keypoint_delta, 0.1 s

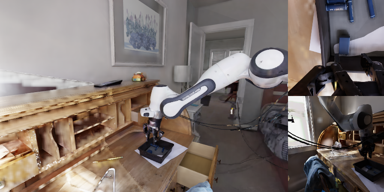R 38 442 765, -15 98 9, 78 17 -60, 42. Camera 537, 0 21 98, 100 1 0

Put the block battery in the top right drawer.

R496505499509502499502499504
